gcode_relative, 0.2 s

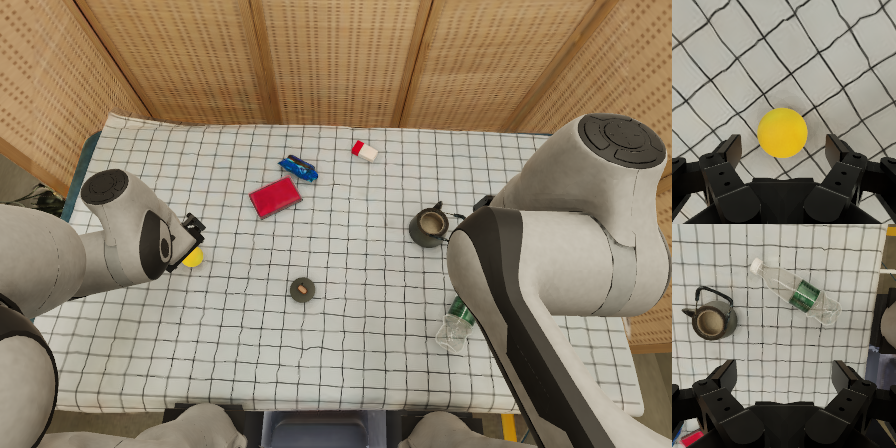R 325 -250 293, -2 0 -100, -100 -1 2, 85. L 391 334 59, 0 0 -100, -79 61 -1, 74. Camera 140 -12 874, 38 0 -93, 3 -100 1

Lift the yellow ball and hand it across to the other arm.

T2 G91 G1 X-0.1 Y0.3 Z-5.7 A0.0 B0.0 C0.0 S74.0
